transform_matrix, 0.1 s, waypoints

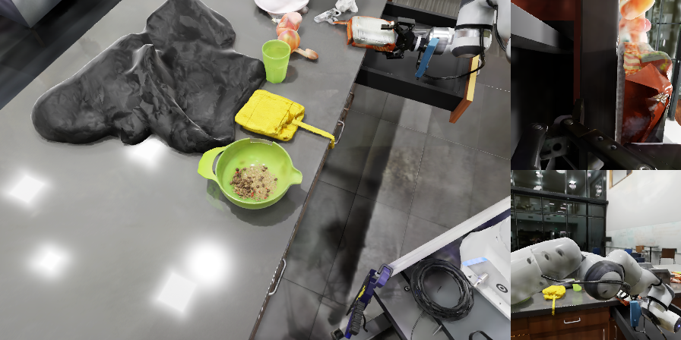R 743 -210 12, 62 78 -8, 6 6 100, 84. Camera 55 621 763, 46 -23 -86, -46 -89 -1
matrix: -0.782 0.056 0.621 0.743 0.624 0.064 0.779 -0.210 0.004 0.996 -0.085 0.012; gripper: 0.084

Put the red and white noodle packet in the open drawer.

matrix: -0.774 0.045 0.631 0.753 0.633 0.052 0.772 -0.219 0.002 0.998 -0.069 0.017
